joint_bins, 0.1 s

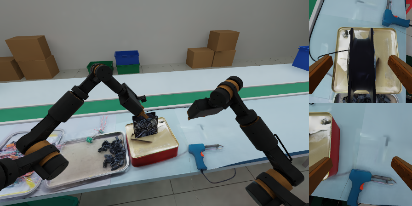R joints 156 -99 54 77 22 -105 -153, 608 -193 185, 49 16 -86, 30 -95 -1, 72. L joints -146 -100 128 -73 -44 88 20, 617 62 206, 19 -55 -81, -94 -33 -1, 67. Base. Camera 55 0 628, 83 2 -55, 2 -100 0

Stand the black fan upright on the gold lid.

128 128 128 128 128 128 128 252 130 134 126 112 125 139 121 240 128 128 128
